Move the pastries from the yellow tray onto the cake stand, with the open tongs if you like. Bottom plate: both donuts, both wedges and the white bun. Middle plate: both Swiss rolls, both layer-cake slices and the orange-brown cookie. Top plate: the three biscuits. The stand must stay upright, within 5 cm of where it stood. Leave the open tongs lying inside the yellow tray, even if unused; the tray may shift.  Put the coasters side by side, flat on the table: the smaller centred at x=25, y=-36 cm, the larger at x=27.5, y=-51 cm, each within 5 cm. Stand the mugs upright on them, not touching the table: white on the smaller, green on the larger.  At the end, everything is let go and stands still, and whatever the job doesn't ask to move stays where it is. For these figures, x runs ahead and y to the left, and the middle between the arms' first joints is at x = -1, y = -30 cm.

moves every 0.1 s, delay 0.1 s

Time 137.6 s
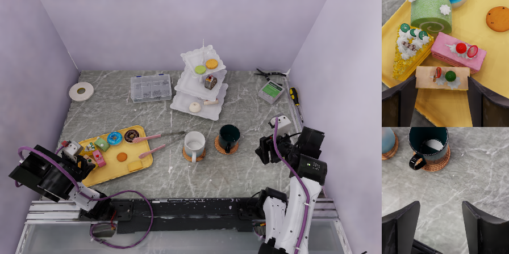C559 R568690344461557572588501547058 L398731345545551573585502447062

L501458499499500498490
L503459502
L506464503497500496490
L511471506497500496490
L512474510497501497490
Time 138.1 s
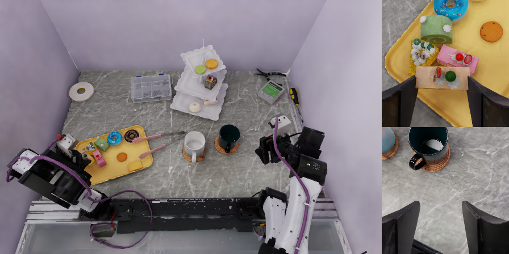C559 R568690344461557572588501547058 L397718346545552573584503446062

L512477512498500498490
L510478513498500498490
L510478514
L509477516498498500490
L512475520
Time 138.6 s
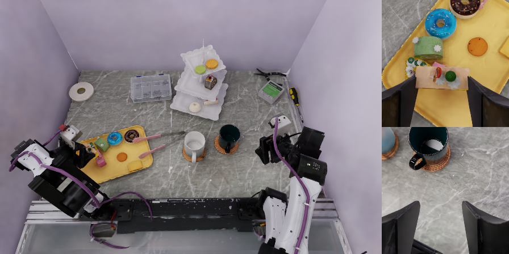C559 R568690344461557572588501547058 L404711349548553570582500443062

L514473524499497501490
L519472528499496502490
L522472531499495502490
L528471536501492503490
L532470539502490503490
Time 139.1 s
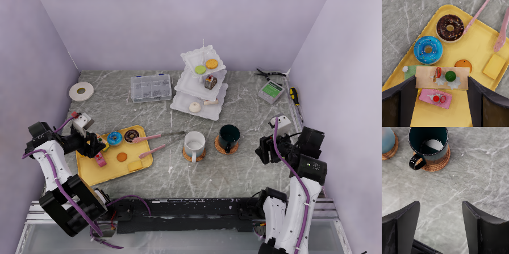C559 R568690344461557572588501547058 L417703356552553567580498440062

L540471544504487502490
L547474547505484500490
L554478550506481498490
L558478553508479497490
L560478556510477496490
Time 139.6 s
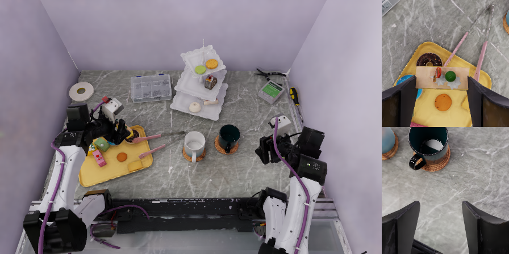C559 R568690344461557572588501547058 L442695366552554566578500437062

L561479559512476495490
L561477561514474494490
L563471564517474493490
L561462565521474491490
L560459564523474490490
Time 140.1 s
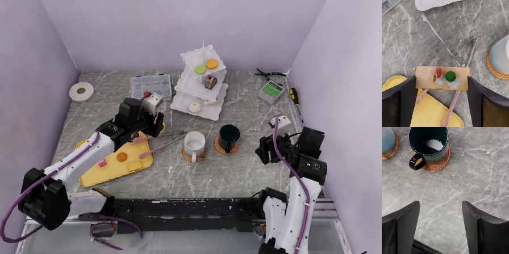C559 R568690344461557572588501547058 L472700377544557569584502445062

L554462561522474489490
L550464557521474489490
L543464555520475489490
L537465552520476490490
L530465548519477490490
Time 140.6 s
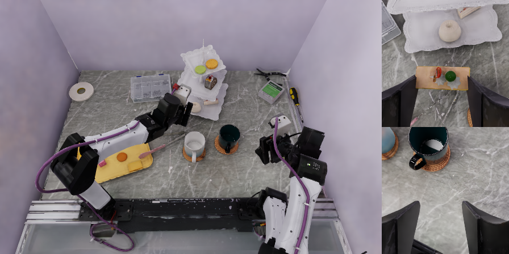C559 R568690344461557572588501547058 L494700392532547582592507460062

L526467544518479490490
L520469541516482491490
L516471540514485491490
L511473539512488492490
L509474538511491492490
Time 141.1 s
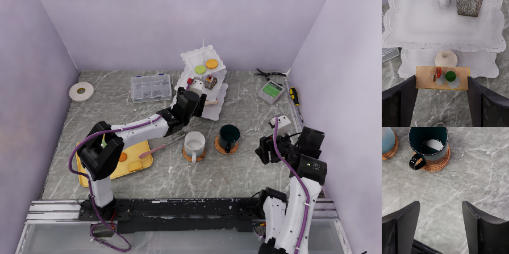C559 R568690344461557572588501547058 L505698403522539590596509473062

L507475538510492493490
L503476541509492493490
L500480542509492493490
L499484541509493494490
L497488536509493494490
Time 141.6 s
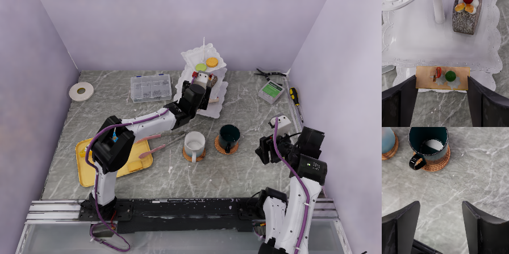C559 R568690344461557572588501547058 L509698412520537591597507475062

L498490531509494495490
L498485525509494494490
L497480522509495494490
L497475520510495494490
L497472519510495494490
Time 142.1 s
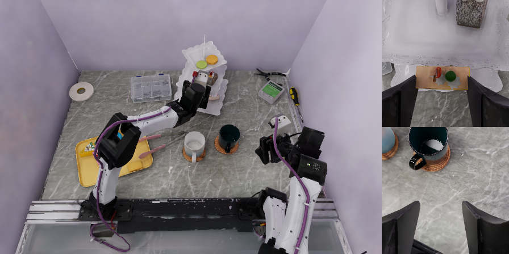C559 R568690344461557572588501547058 L509703416519538590597508476062

L497472519510494494490
L497472519510494494490
L497474518510495494490
L497477515509495495490
L498483510507496496490
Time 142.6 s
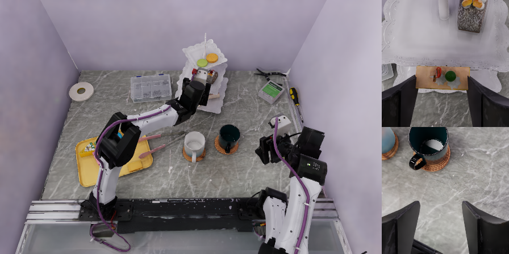C559 R568690344461557572588501547058 L508700419518535592597506478061

L500488506505497497490
L502493502503499498490
L502498500
L502504498
L501509496497502502490
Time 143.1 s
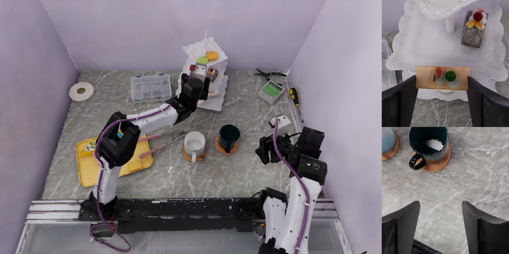C559 R568690344461557572588501547058 L508694422516526595598503483061

L501510496497502502490
L501509496497502502490
L501509496497502502490
L501509496497501502490
L500509496497501502490
L500508497498501502490
L501506497
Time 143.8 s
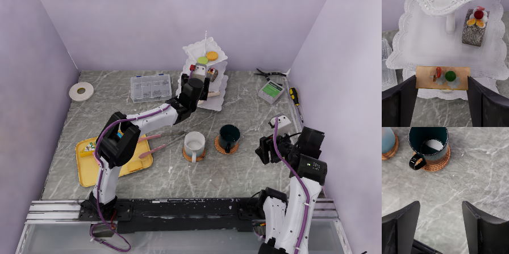C559 R568690344461557572588501547058 L508695422516527595598504483061

L501504498
L500504498
L500504498
L500503498
L500502499
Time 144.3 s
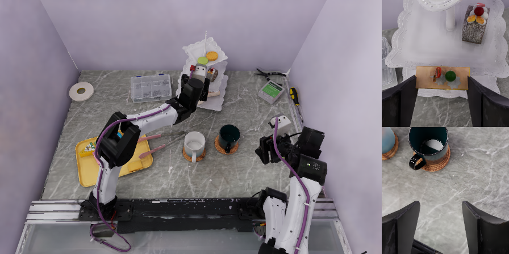C559 R568690344461557572588501547058 L508696421516529595598504482061

hold
hold
hold
L501498500500500499514
L501498500500500499513
L500493495500500499511
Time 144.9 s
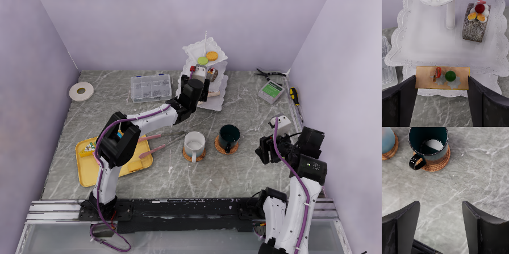C559 R568690344461557572588501547058 L508696421516529594598505482068

L498489489
L496487482
L494483477
L491476471502498497500
L488472468503495496500
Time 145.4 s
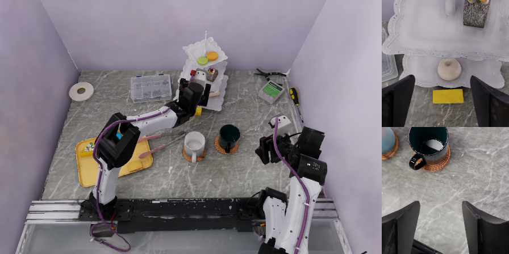C559 R568690344461557572588501547058 L507700417516533593598507480073

L479477463502488496500
L473484460500482496500
L464492452498477496500
L456497446497474497500
L446501439497473497500
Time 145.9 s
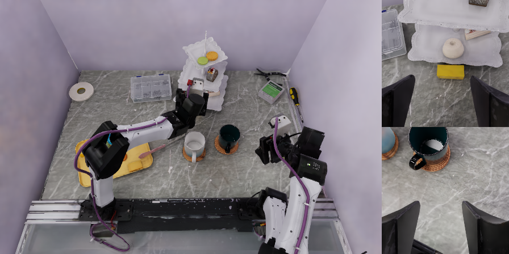C559 R568690344461557572588501547058 L502698401507534594599507490073

L440502435497473497500
L435505433498474497500
L432507433498476498500
L430510434498478498500
L428513435498480499500
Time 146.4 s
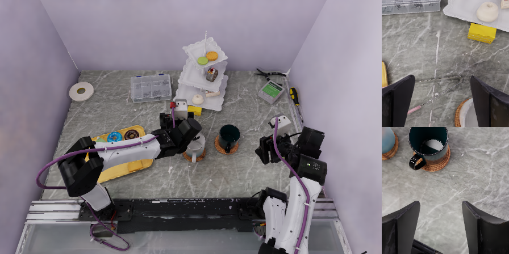C559 R568690344461557572588501547058 L485702375487541591599505512073

L427514439499482500500
L427515442500484500500
L431514449501486501500
L435513455502488501500
L442512464503490501500
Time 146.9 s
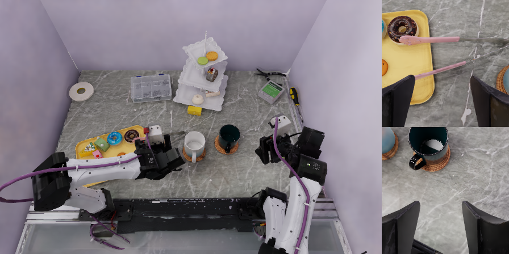C559 R568690344461557572588501547058 L464710351477547585597503524073

L446512470504491502500
L453512479505492502500
L459511485505493503500
L466509493505494503500
L471507498505496504500
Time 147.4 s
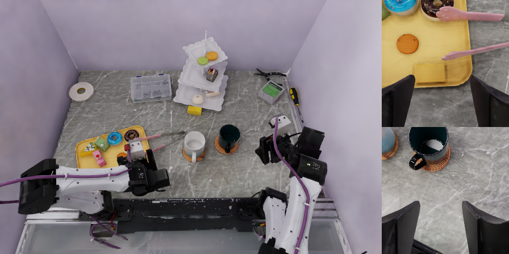C559 R568690344461557572588501547058 L449718340471549583595503531073

L480501501506497503500
L486496503506498503500
L492492504506499502500
L493491505506499503500
L493491504506499503500
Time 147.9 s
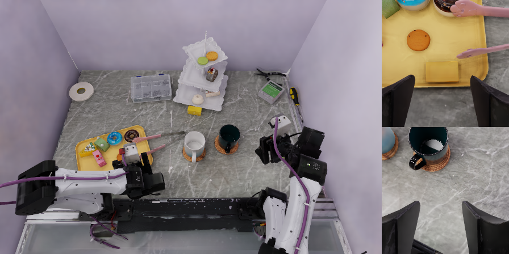C559 R568690344461557572588501547058 L445722338469549582594503533073

L493491504506499503500
L493492504505499503500
L493493503503500504500
L495496501502500503500
L497498500
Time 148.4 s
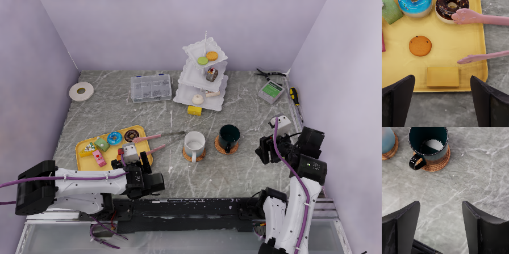C559 R568690344461557572588501547058 L444720340468544584594503534073

L498499500
hold
hold
hold
L500510505
L499519511499499499500
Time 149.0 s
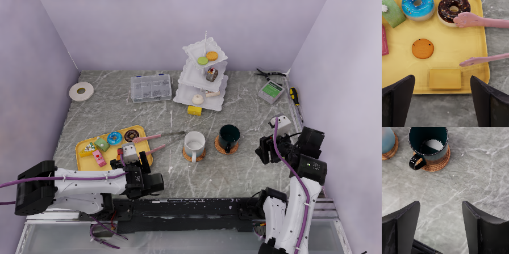C559 R568690344461557572588501547058 L443719340468543584594504534073

L501527513
L507529513501499496500
L513527510501501495500
L513526508501501494500
L509521505501500496500
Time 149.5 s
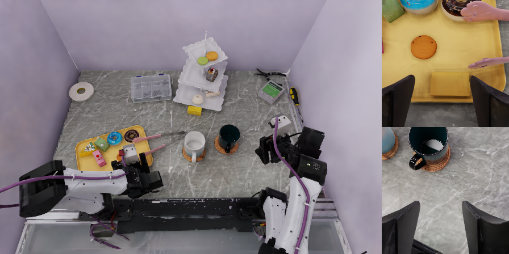C559 R568690344461557572588501547058 L440729342465543583593507536073

L507518504501500497500
L506512503
L505509501499500497500
L504509499497500497500
L505508499497500497500
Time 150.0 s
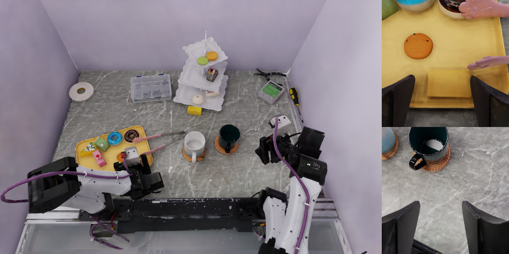C559 R568690344461557572588501547058 L440732343465540585593506536073

L505507499497500497500
L504507499496500497500
L503506499497500497500
L502504499
L502502499
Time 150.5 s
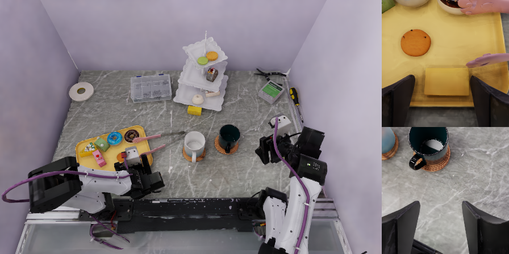C559 R568690344461557572588501547058 L441734343466543584593505536073

hold
L501500500500500500493
L501500500500500500493
L500500500500500500486
L500499500500500500486
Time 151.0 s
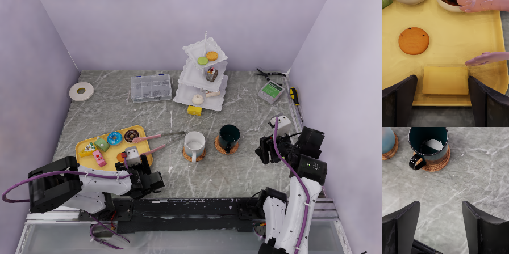C559 R568690344461557572588501547058 L442734343466544583593504536067

L500499500500500500486
L499499500500500501486
L500499500500500501486
L499499500500500501493
L499499500500500501493
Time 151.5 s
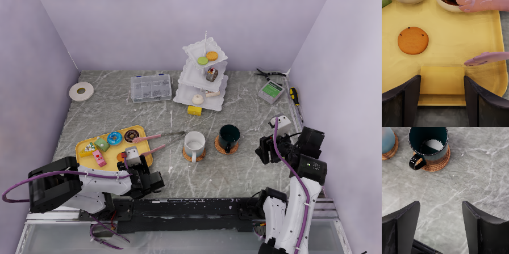C559 R568690344461557572588501547058 L442734343466544583593503536055

L499499500500500501493
hold
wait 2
R497501506500500500523
R494502512500499500523
R491502526502502500517
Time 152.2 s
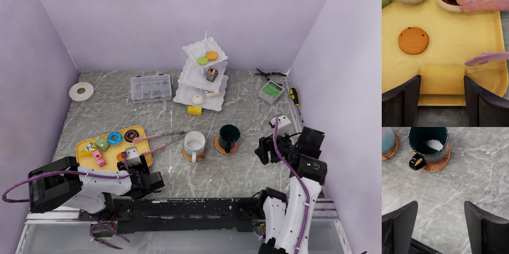C559 R568689344460557572588501548072 L442734343466544583593504536055

R491502539503506500500
R488503553504512501500
R486500564506518502500
R475501572507522503500
R466502576508525503500
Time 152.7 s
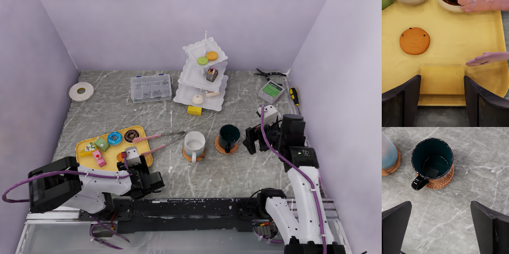C559 R559692357459557571587501549081 L441734343466544583593505536055

R459503573508528503500
R457503570509531503500
R460498564510532504500
R460486562514532505500
R461485559515533505500
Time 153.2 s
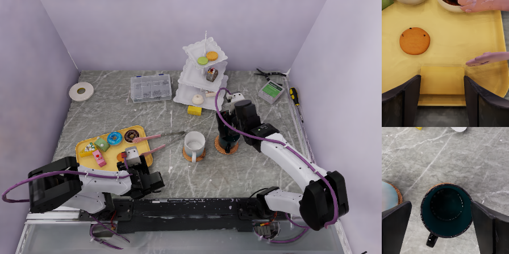C559 R539704377476562574595500531081 L441734343466544583593505536055

R460490555513533504500
R460497552511534503500
R460502550511534502500
R465505546511531502500
R471508541510529501500
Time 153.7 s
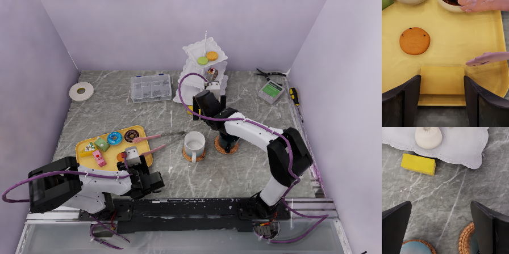C559 R519708397499557582600499502081 L441734343466544583593505536055

R481510533508524500500
R487510529508521499500
R494509522506516499500
R497507517506512498500
R501501510505509498500
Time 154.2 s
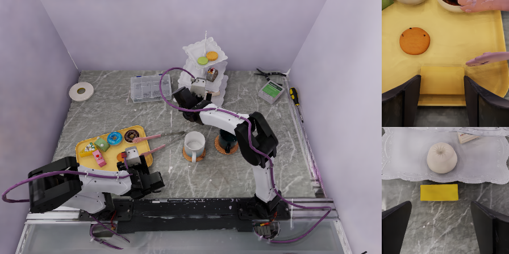C559 R508716410515553584598500482081 L441734343466544583593505536055

R503495505504507498500
R503491502504506498500
R503490502504505498500
R504492501504505498500
R505494500503504497500
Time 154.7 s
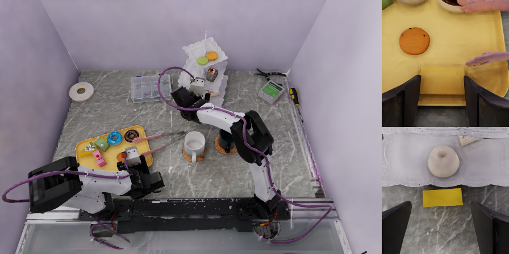C559 R508717412518552584598501478081 L441734343466544583593504536055

R504495500503504498500
R502496500502503498500
R501498500
hold
hold
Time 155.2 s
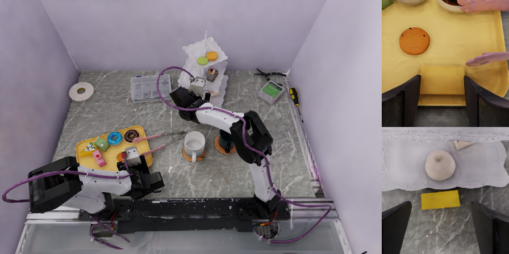C559 R508715412522549584597500475081 L441734343466544583593504536055

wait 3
R500511504500498500500
R499520508
R498528510
R497535508500497501500
R498534505500497500500
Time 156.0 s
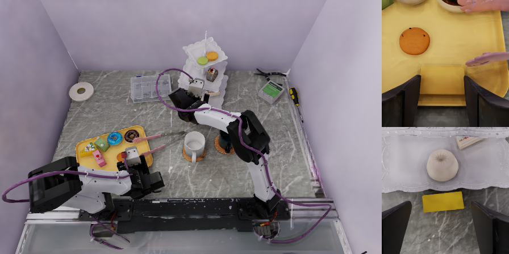C559 R507719413523548585597500474081 L441734343466544583593504536055

R499530503500497501500
R500523503500497501500
R501520501499497501500
R501515501499497500500
R501511501499497500500
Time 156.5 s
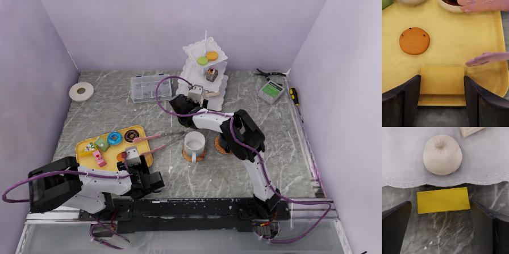C559 R507728413523548585597500475081 L441734343466544583593504536055

R501508501499497500500
R502507500499497500500
R502507500499497500500
R503507499498497500500
R502505500
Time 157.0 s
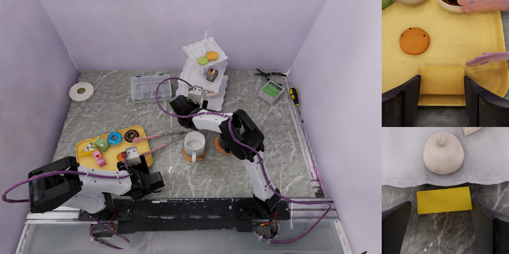C559 R507730413522548585597500476081 L441734343466544583593504536055

R501501501
hold
hold
hold
hold
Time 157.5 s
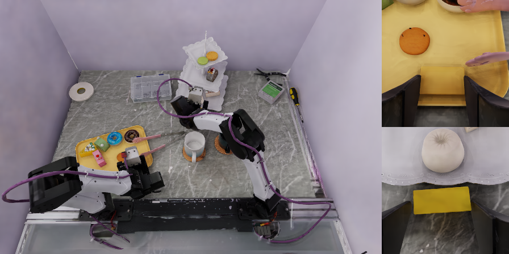C559 R508732414520549585597499478081 L441734343466544583593504536055

R500498500
R500498500
R500498500
R500498500
R500498500
hold
hold
R500498500
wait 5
R500498500500501500493
R500498500500501500493
R500498500500501500486
R500498500501501500486
R500498500501500500486
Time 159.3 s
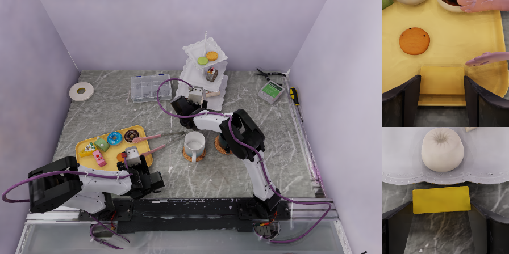C559 R508732413520550584597499478069 L441734343466544583593504536055

R500498501501501500486
R500498501501501500486
R500498501501500500486
R500498501501500500486
R500498501501500500493
